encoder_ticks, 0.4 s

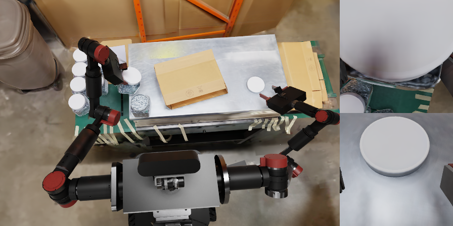R joints 113 -56 -47 -101 60 112 -41, 403 -518 230, 66 34 -67, 47 -88 1, 70. L joints -154 -112 99 -79 -16 135 41, 491 186 326, 5 -26 -96, -97 -23 1, 68. Camera -6 -3 1303, 29 -2 -96, -7 -100 0
3330,1416,1514,899,2732,3319,1579,70,294,770,3169,1150,1870,3584,2518,68

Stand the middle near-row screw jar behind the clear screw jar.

3457,1438,1459,888,2717,3348,1692,70,237,771,3221,1314,1762,3505,2675,50
